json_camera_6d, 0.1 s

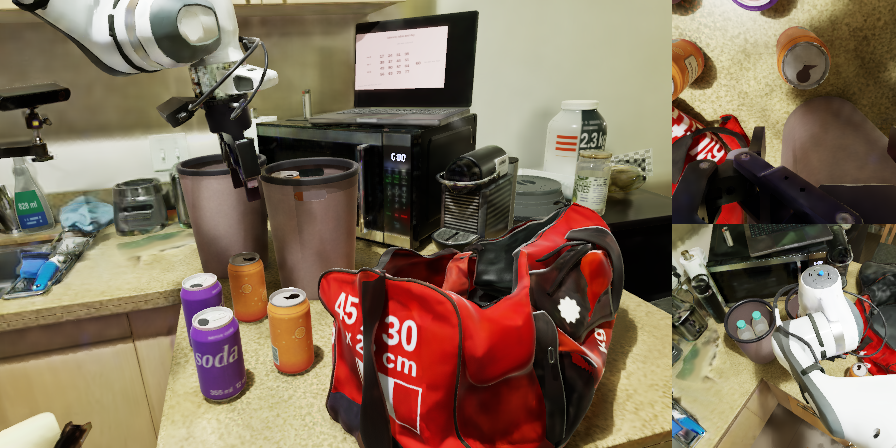R -154 -52 772, 14 91 40, -44 -30 84, 88. Camera 438, -5 -94 -33
{"arm": {"position": [-0.154, -0.052, 0.772], "rotation": [-0.886, 0.291, -0.360, -0.443, -0.302, 0.844], "gripper": 0.088}}

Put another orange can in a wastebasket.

{"arm": {"position": [-0.165, 0.003, 0.782], "rotation": [-0.875, 0.289, -0.388, -0.465, -0.281, 0.840], "gripper": 0.088}}
